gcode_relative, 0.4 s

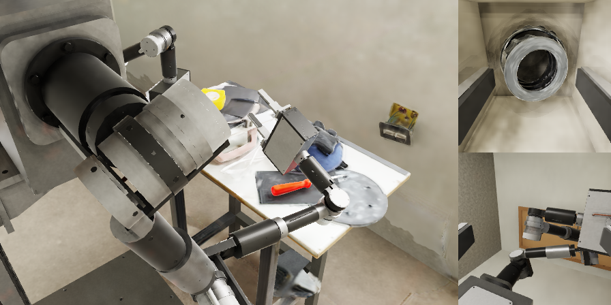R 452 -73 237, 0 93 37, 1 37 -93, 82. L 376 209 53, -1 1 -100, -89 -45 1, 52. Camera -158 -720 795, 49 61 -62, 78 -63 0

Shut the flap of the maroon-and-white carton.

T2 G91 G1 X-6.8 Y12.4 Z82.3 A1.6 B4.5 C-0.2 S44.1
